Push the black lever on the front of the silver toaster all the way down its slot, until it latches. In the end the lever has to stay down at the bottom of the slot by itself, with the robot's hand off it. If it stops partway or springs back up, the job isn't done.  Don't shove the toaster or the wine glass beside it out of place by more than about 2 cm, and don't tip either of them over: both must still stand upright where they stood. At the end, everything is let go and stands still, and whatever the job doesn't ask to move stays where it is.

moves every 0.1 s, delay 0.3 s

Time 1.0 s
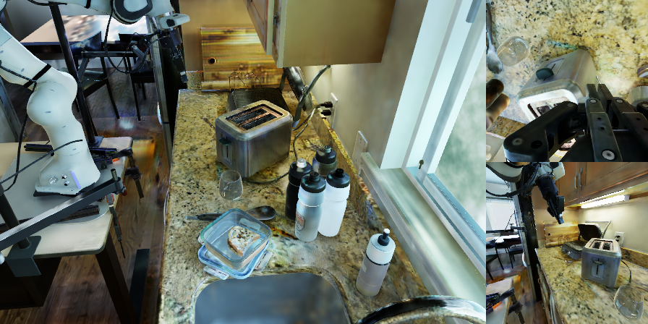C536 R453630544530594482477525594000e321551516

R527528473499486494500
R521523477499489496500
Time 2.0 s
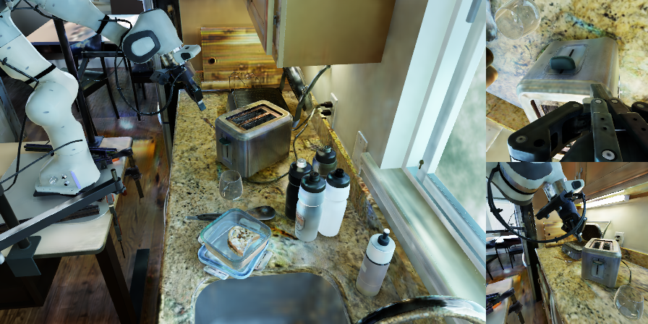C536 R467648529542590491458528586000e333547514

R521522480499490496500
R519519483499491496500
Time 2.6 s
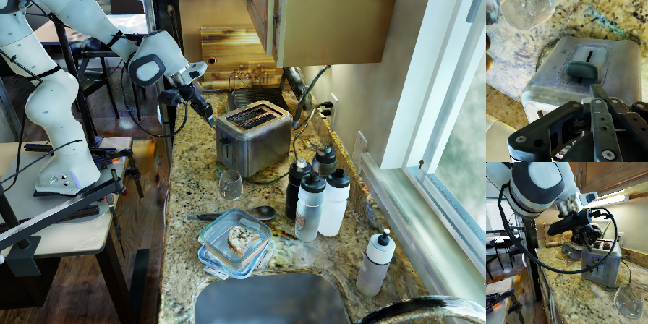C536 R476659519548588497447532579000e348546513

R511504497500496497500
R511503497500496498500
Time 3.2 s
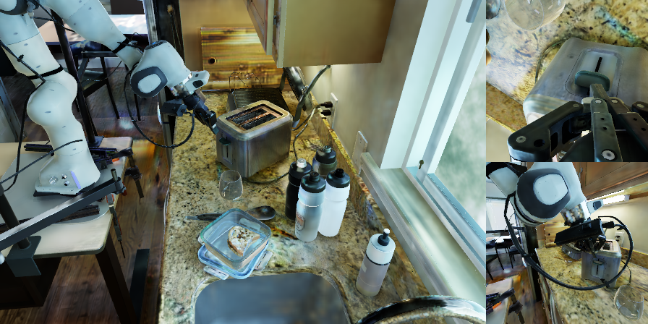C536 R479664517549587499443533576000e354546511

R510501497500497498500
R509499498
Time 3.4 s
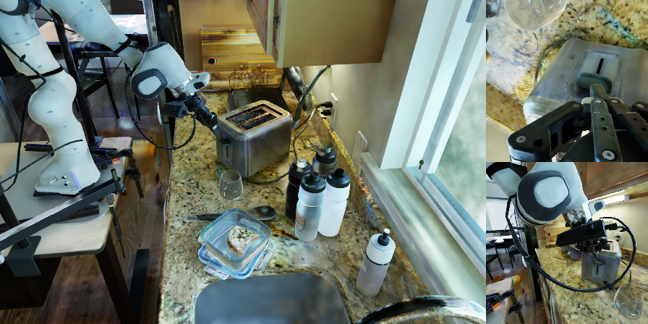C536 R480665516550587500442533575000e356546511

R508497499
R507496499
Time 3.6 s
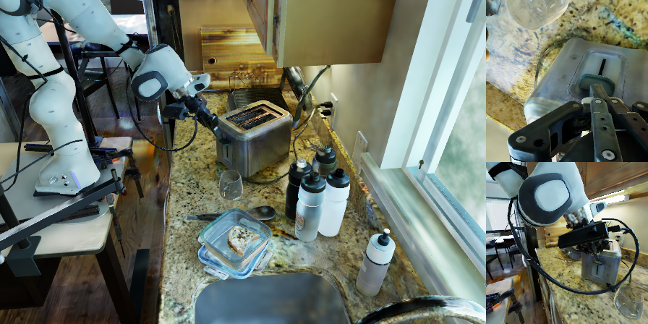C536 R480666515550587501442533574000e357546511

R507497499
R506497499
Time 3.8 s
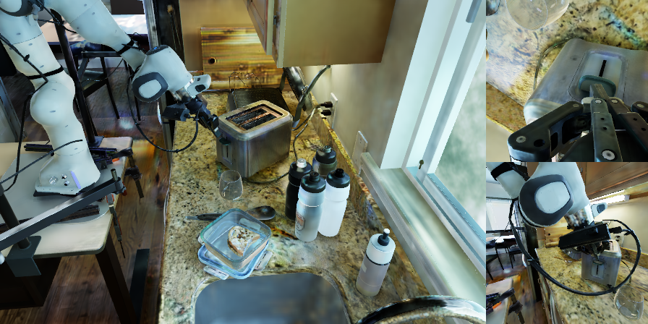C536 R480666515550587501441533574000e357546510

R506497499
R504498500
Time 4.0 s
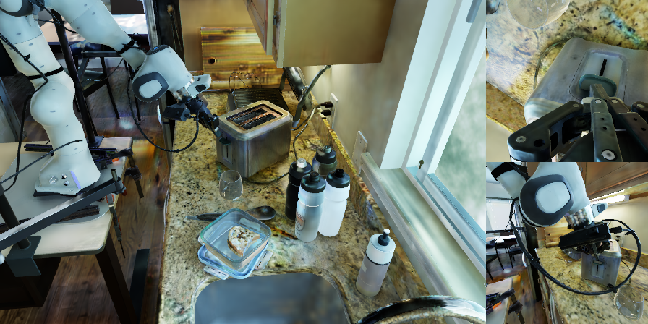C536 R481666515550587501441533574000e358546510

R502499500
hold
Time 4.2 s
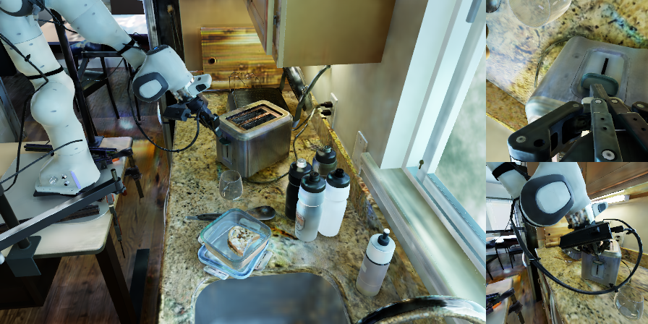C536 R482665515551586502441533573000e358546510

hold
hold
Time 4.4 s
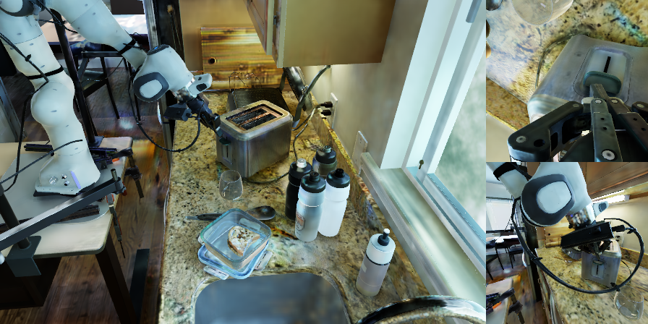C536 R482665515551586502441534573000e358546510

hold
R502504503
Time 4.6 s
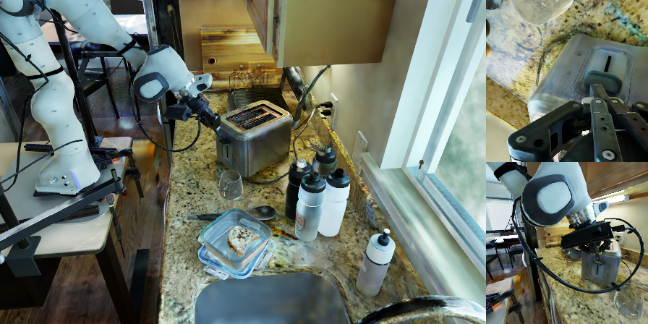C536 R482665515551586502441534573000e358546510

R504509505
R504513506
R504515506
R504518504
R503519503
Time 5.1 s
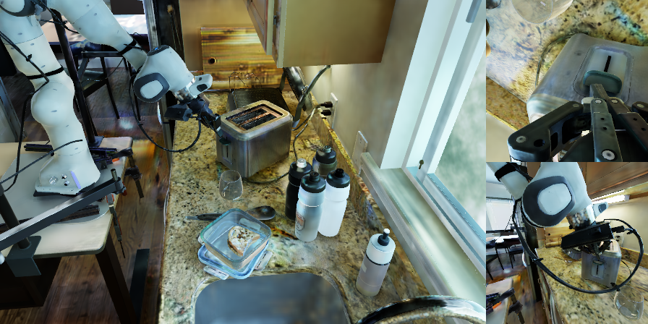C536 R483666516551586502441534573000e360547511

R502524502
R502529501
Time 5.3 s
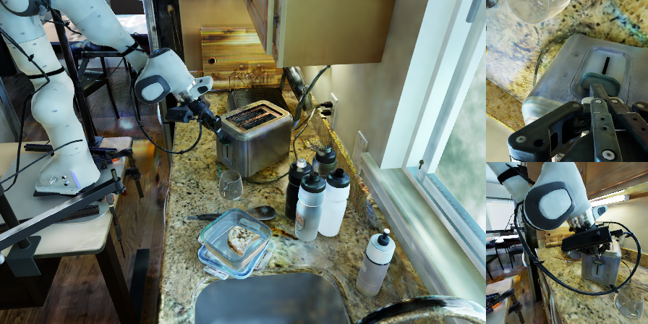C536 R483669516551586502440534573000e362547512

R501523500
R500525500
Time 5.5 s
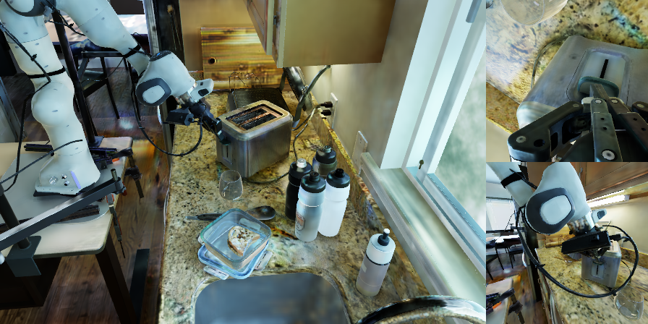C536 R483671517551586502441534573000e365548513

R499525500
R498525500
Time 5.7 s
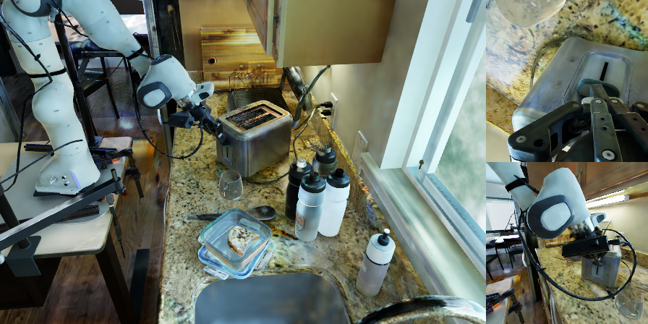C536 R484674517552585501441534573000e368548514

R498524500
R498523499
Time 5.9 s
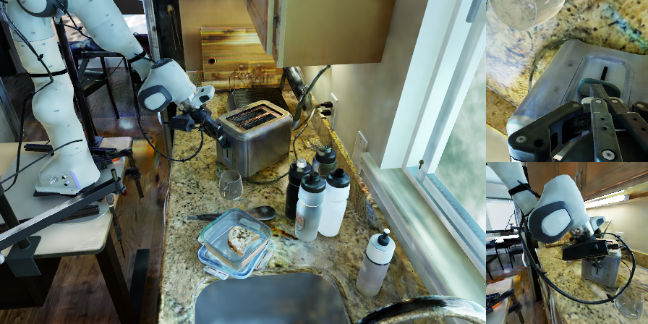C536 R484677517552585501441535573000e371549514

R497523500501502502500
R496524500501502503500
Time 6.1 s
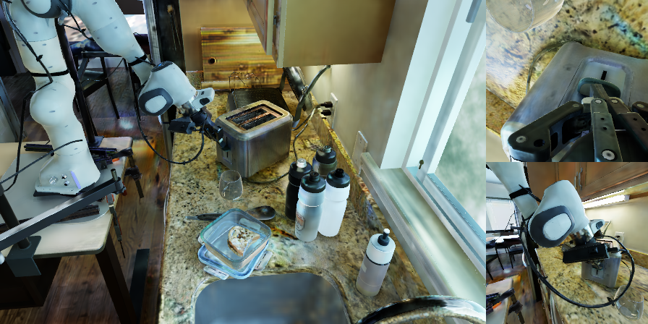C536 R484679517553585501441536572000e373550514

R495525501501502503500
R494526501500501504500
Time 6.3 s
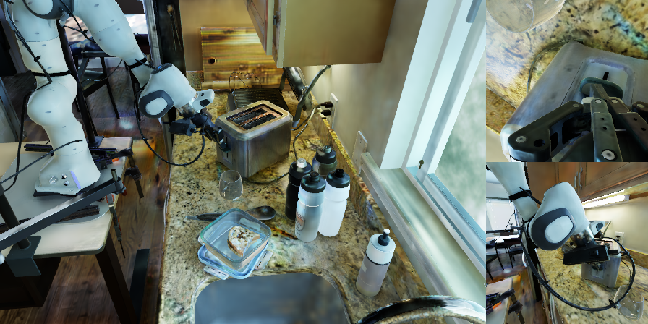C536 R485679517554584502441536572000e375550514

R494525501500501504500
R494524501500501504500
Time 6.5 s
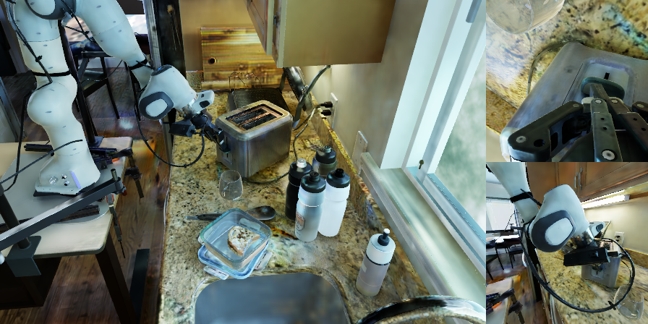C536 R485680517554584502442536573000e376551514

R494522501500500504500
R494519501500500504500
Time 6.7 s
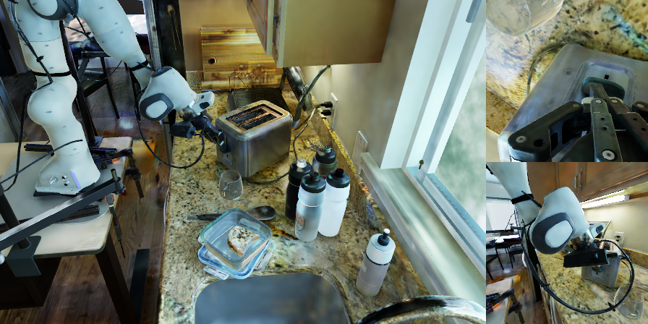C536 R485682517554584501442536573000e377551515

R494517501500500504500
R494516501500500504500
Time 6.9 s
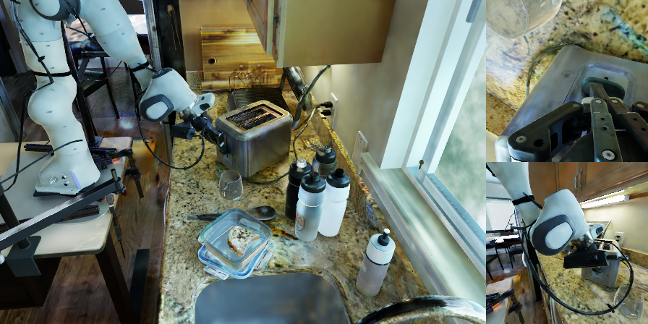C536 R485683517554584501442536573000e378551515

R494515501500500504500
R494515501500500503500
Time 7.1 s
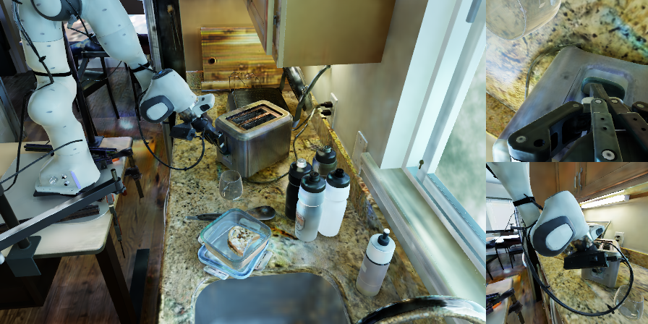C536 R485683517554584501442536573000e379552515

R494515501500500503500
R494515501500500503500
R494514501500500503500
R494511501500500503500
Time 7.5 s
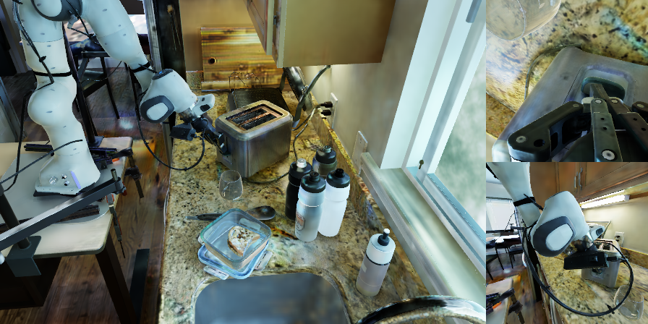C536 R485683517554584501442536573000e379552515

R495506501
R497501502
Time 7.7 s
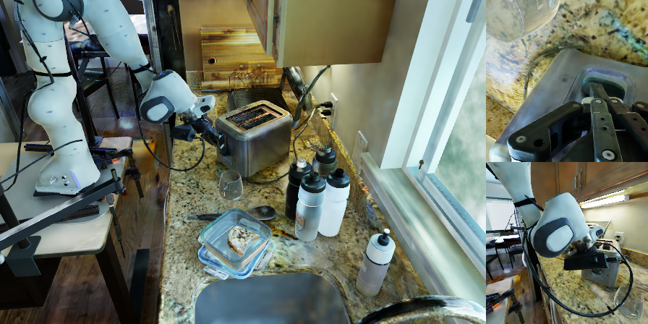C536 R485685516553585501442536573000e380552515

R500500500
hold
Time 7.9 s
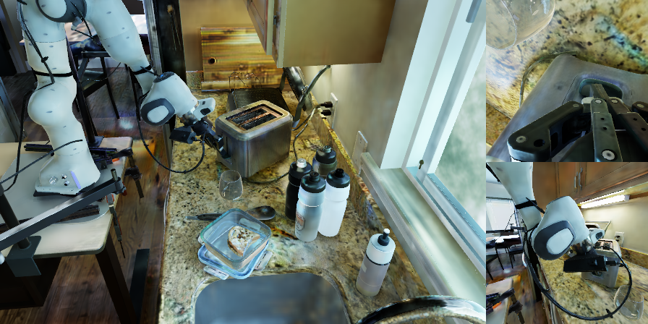C536 R484687516552585501441535573000e381553516

hold
hold
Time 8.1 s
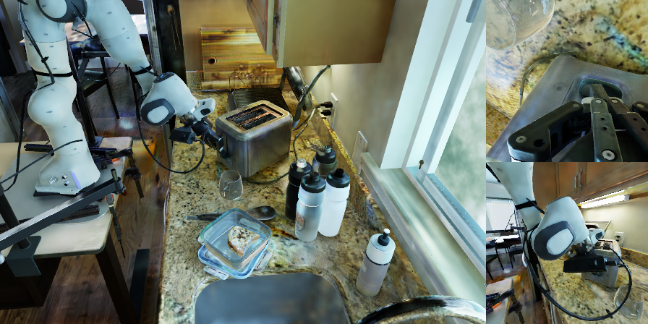C536 R484687516552585501441535573000e381553515

hold
R498487500500501500540
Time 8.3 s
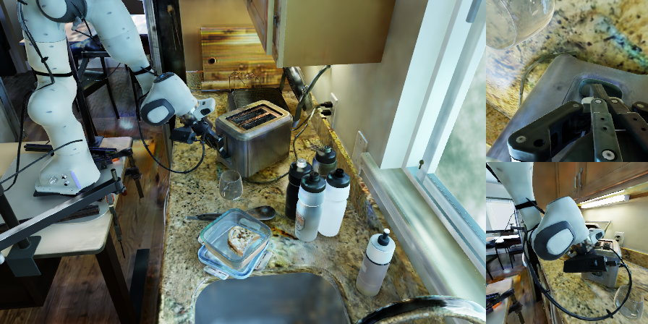C536 R484687516552585501441535573000e381553515

R495473500500501500540
R487456494500500500540
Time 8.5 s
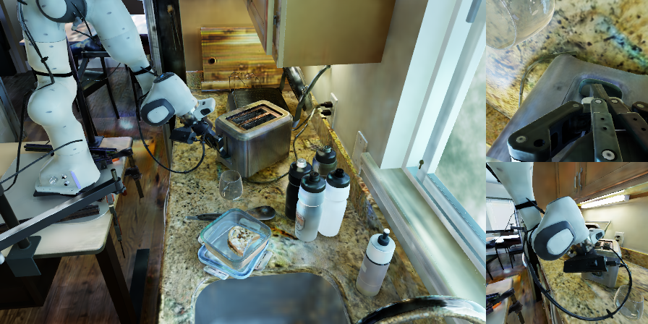C536 R484687516552585501441535573000e381553515

R478440490500500500540
R466429481501500500540
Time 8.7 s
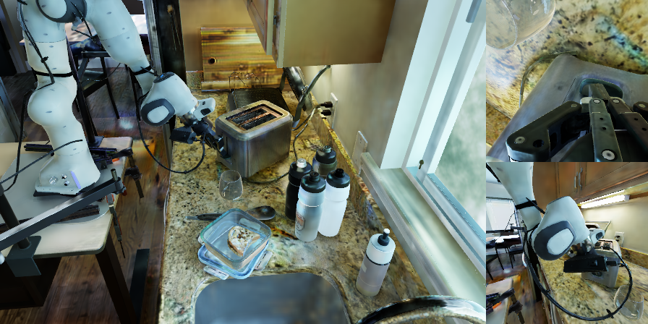C536 R484686516552585501442535573012e381552515

R466441483501499500540
R460438479501499499540
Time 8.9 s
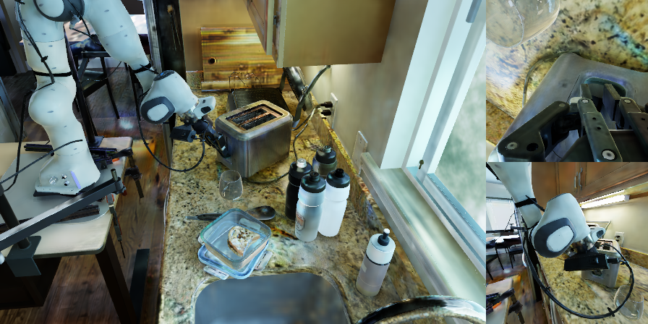C536 R484682515552586500442535573029e376551515

R468453488501499498540
R476464495501498498531
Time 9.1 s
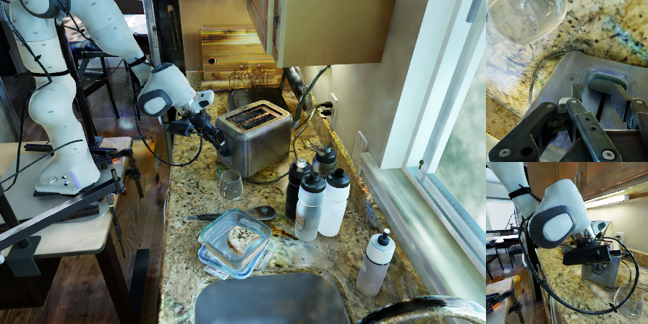C536 R481675511551586499442535573047e367548513

R483474499501498498522
R489481500501498498513
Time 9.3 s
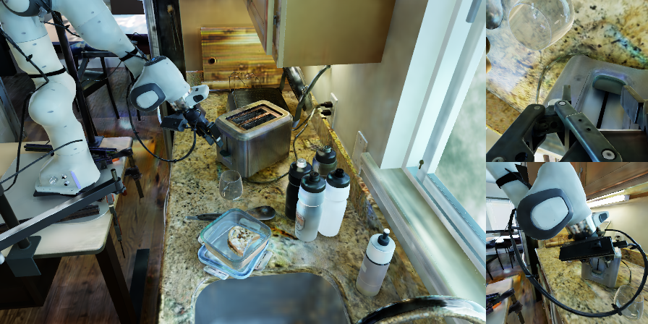C536 R478671509550586499442535573061e361547511

R492484500
R494484500
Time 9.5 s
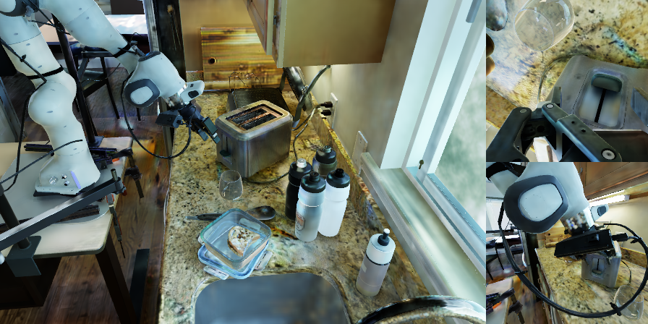C536 R475668509551586500441534573083e355546510

R495484501
R497484502
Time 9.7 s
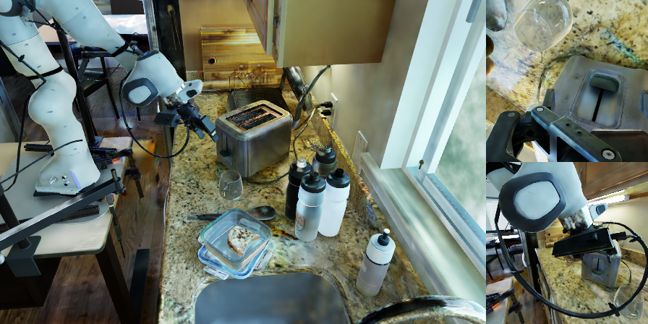C536 R474668508550586500441534573087e353546509

R499487502
R500491502
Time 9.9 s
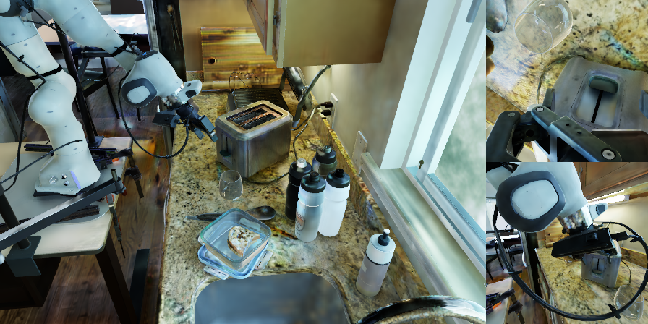C536 R473667508550586500441534573087e352546509

R501496501
hold
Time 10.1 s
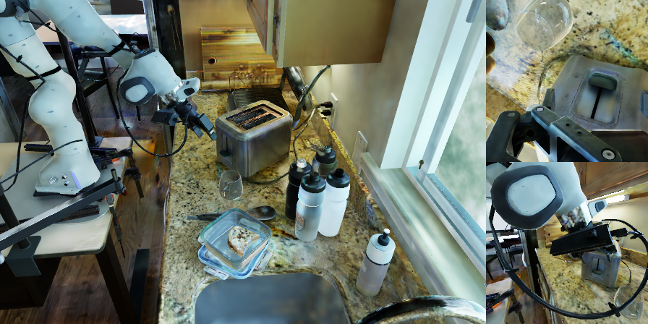C536 R473664508551586501441535573087e349546508

R502503499
R502503499
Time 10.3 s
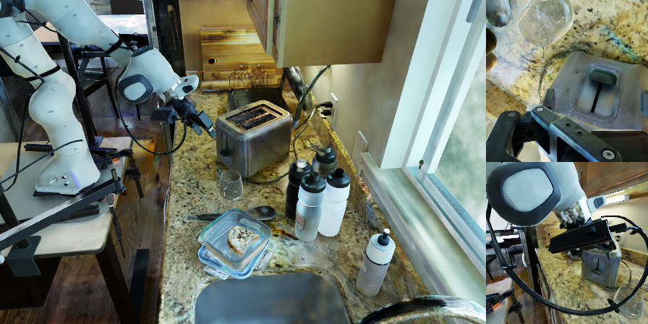C536 R473663509552585501441535573087e347546508

R502503499
R502503499
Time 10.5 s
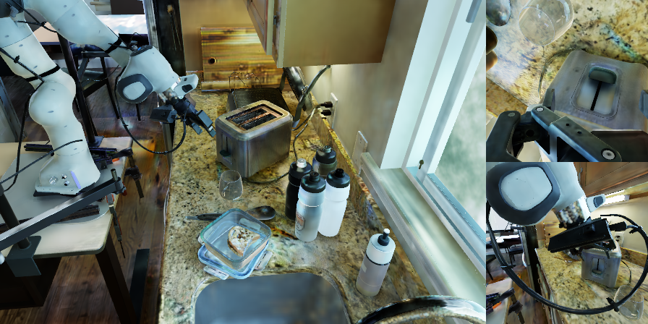C536 R472663509552585502441535573087e347546508

R502503499
R503502499
R503502499
R503500499
R503499499
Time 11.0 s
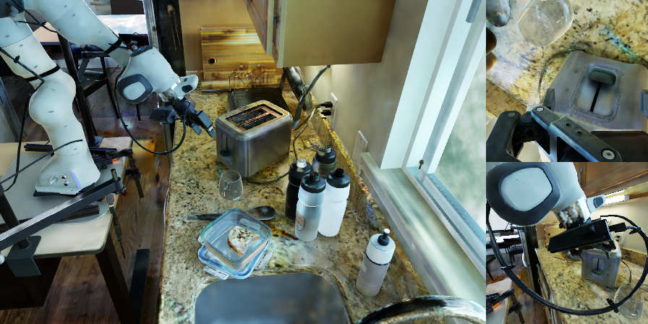C536 R472663509552586502441535573087e347546508

R504498500
R504498500
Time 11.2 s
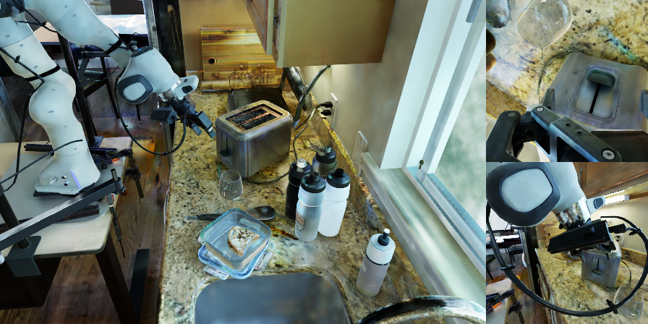C536 R472664509551586501441534573087e348546508

R503499500
R502499500
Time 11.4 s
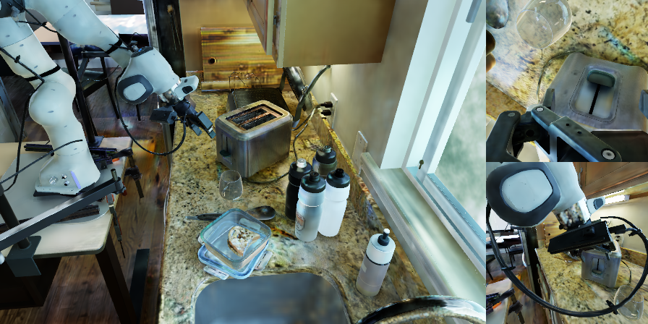C536 R472664509551586501441534573087e348546508

hold
hold
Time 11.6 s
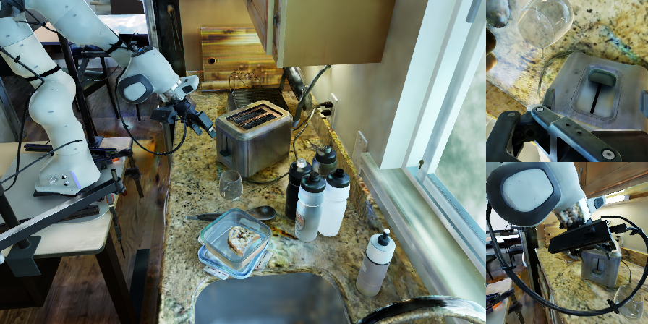C536 R473664508552586501441535573087e348546508

hold
hold
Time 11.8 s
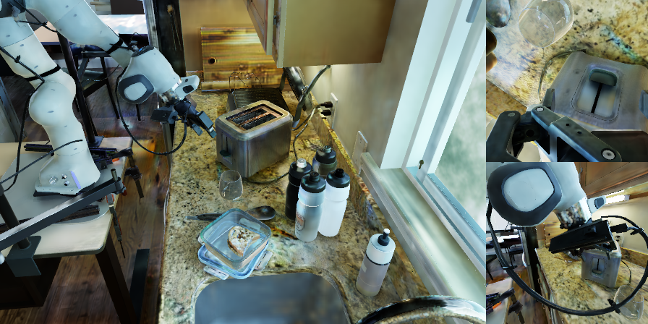C536 R473664508552586501441535573087e348546508

hold
hold
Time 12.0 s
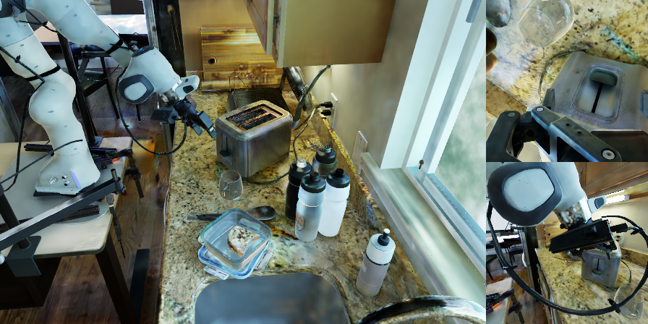C536 R473664508552586501441535573087e348546508

hold
hold
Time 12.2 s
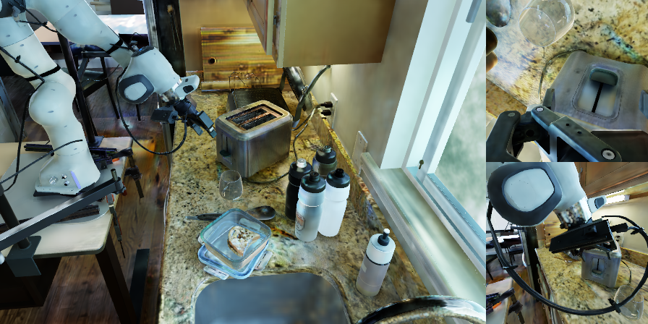C536 R473663508552585501441535573087e348546508

hold
hold
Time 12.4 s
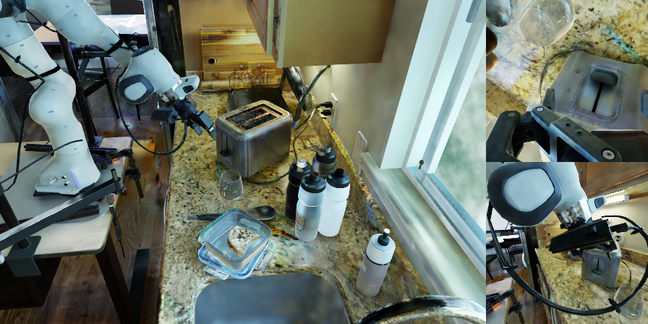C536 R473663508552585501441535573087e348546508

hold
hold
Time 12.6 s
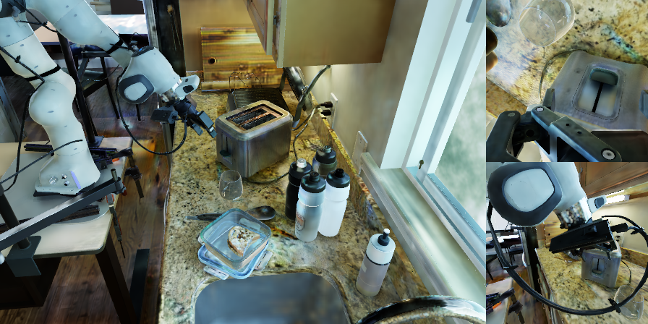C536 R473663508552585501441535573087e348546508

hold
hold
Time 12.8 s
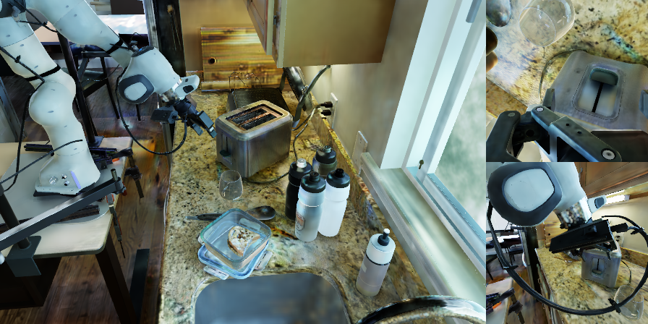C536 R473663508552585501441535573087e348546508

done
